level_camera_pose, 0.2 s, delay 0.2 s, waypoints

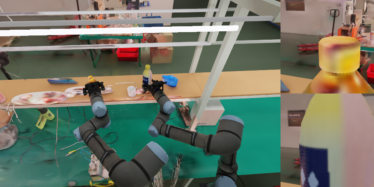R 53 730 889, -43 0 90, 90 0 43, 67. L -339 699 811, -37 17 91, 93 0 38, 69. Camera 1286, 0 70 72, 100 0 0
R513682472457500590590500543067 L415675453463517591593500538069

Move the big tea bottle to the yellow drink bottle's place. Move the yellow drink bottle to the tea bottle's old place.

R512670469457500590590500543028 L411664450463517591593500538029
